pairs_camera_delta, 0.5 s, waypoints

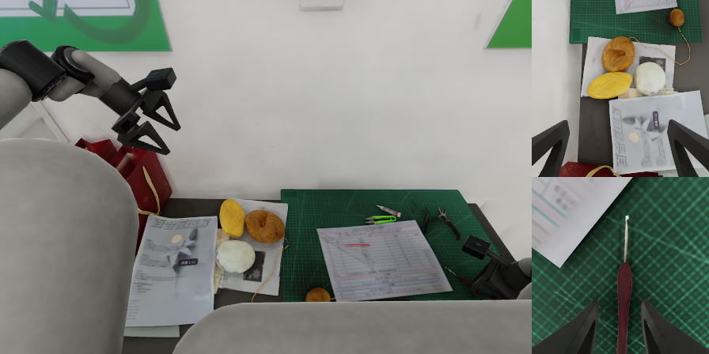R 515 267 640, -17 54 83, 74 -48 47, 34. L -200 -83 544, 59 58 56, -3 71 -70, 79. Base. Camera 678, -2 -70 -71

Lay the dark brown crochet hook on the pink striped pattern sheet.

R: position x=+1 y=+1 z=+8 rotation rx=+0.5 ry=+0.4 rz=-0.4 grip=-6 | L: position x=+0 y=+0 z=+0 grip=-1 | base forward=+0 left=+0 turn_left=+0.0
